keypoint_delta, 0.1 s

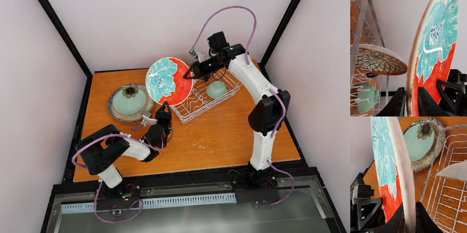R 37 606 574, -80 59 8, 51 60 62, 7. L -56 683 473, 14 -8 99, -1 -100 -8, 11. Camera 883, -2 86 52, 100 3 0

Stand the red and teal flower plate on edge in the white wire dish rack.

R500488498497495507489487500 L499512500503484502497541501
